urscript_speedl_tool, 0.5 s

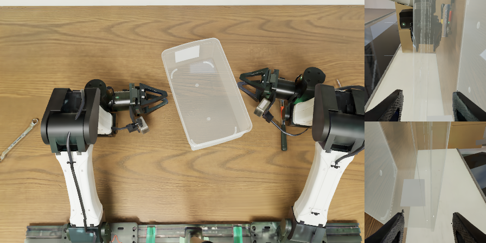R 179 805 401, -97 1 23, 0 -100 3, 44. L -51 810 350, 100 0 9, 0 100 0, 45. Camera 898, 0 95 32, 100 0 0

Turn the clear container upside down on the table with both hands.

speedl(in_tool([0.013, 0.000, 0.022, 0.00, 0.00, 0.00]), a=5) # right
rq_move(135) # right
speedl(in_tool([-0.005, 0.000, 0.027, 0.00, 0.00, 0.00]), a=5) # left
rq_move(136) # left
